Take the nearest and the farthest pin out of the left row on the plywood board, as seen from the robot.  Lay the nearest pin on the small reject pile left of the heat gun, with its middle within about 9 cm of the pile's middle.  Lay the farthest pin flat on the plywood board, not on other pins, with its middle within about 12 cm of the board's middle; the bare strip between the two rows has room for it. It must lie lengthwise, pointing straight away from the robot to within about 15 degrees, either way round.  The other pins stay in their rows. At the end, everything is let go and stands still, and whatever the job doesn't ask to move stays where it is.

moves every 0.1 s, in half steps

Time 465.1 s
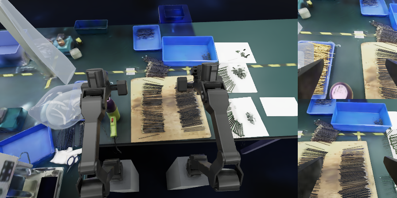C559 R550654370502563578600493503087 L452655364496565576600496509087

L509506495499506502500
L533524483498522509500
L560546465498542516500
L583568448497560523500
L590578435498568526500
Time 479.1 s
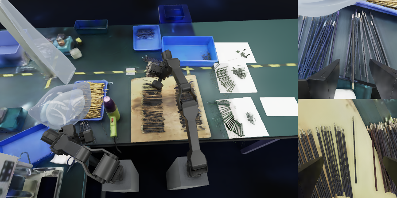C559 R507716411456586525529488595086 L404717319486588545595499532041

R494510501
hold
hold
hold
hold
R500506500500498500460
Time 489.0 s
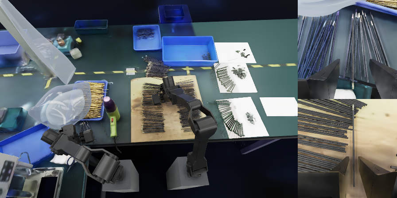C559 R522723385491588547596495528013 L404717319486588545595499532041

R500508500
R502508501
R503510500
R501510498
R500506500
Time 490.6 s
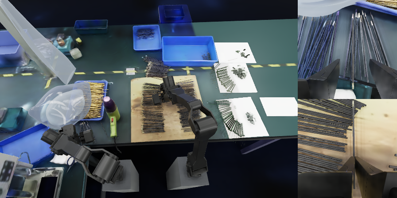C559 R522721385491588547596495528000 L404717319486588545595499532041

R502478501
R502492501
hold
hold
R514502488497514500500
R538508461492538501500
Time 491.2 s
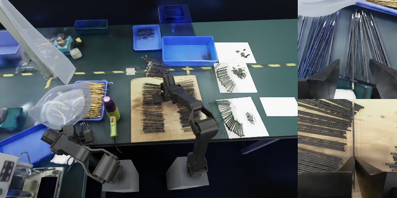C559 R523720383493588546597496523000 L404717319486588545595499532041

R547510453492544501500
R528506474496526499500
R508500496500506500500
hold
hold
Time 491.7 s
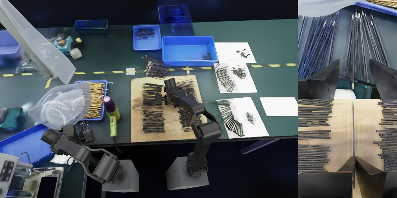C559 R528721379500590544600496507000 L404717319486588545595499532041

hold
hold
R500504500
R500510500
R500512500
R500512500
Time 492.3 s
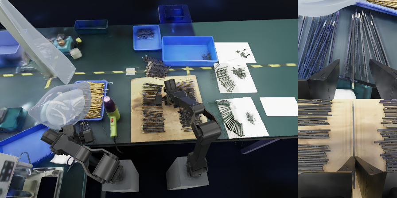C559 R528722379500590545600496507000 L404717319486588545595499532041

R501514498
R501514498
R500508500500500497516
R500504500500500500516
R499500502500500500514
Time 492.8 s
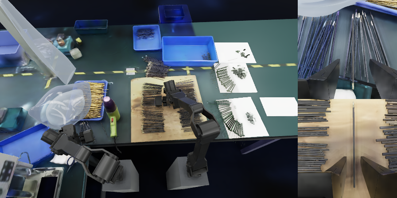C559 R528724379501590544600496507017 L404717319486588545595499532041

hold
hold
hold
hold
R501488498
R502480494
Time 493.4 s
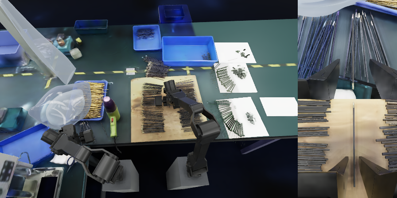C559 R528723379501590544600496507015 L404717319486588545595499532041

R500472493502500501525
R502474491500500500525
R500474490500500500513
R500474490
R499484494
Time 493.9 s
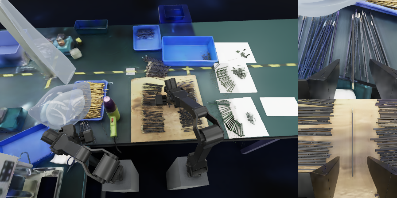C559 R528717377501590544600496507039 L404717319486588545595499532041

R501496498
hold
hold
hold
hold
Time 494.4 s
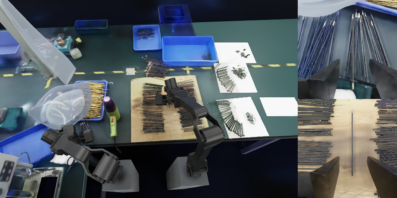C559 R528716377501590544600496507039 L404717319486588545595499532041

hold
hold
hold
hold
hold
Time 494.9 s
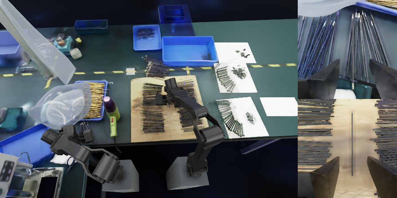C559 R528716377501590545600496507039 L404717319486588545595499532041

hold
hold
hold
hold
hold
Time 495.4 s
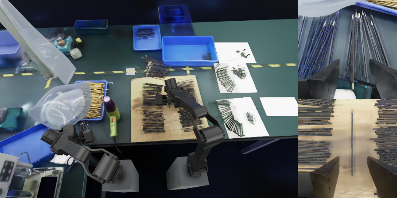C559 R528716377501590544600496507039 L404717319486588545595499532041

done
